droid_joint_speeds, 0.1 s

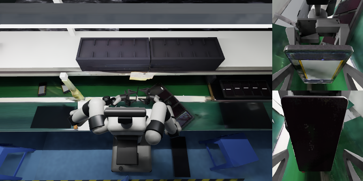R joints 19 35 -2 -98 -26 -67 -34, 349 -85 181, 28 95 -11, 56 -7 82, 89. L joints -3 50 -45 -112 -40 -31 -8, 323 -45 199, 22 -95 -22, -56 7 -82, 77. Camera -199 -39 1317, 46 -1 -89, -1 -100 1

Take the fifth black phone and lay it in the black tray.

[-0.01, -0.09, -0.04, -0.02, -0.06, 0.05, -0.02, 0.00, 0.00, 0.00, 0.00, 0.00, 0.00, 0.00, 0.00, 0.29]
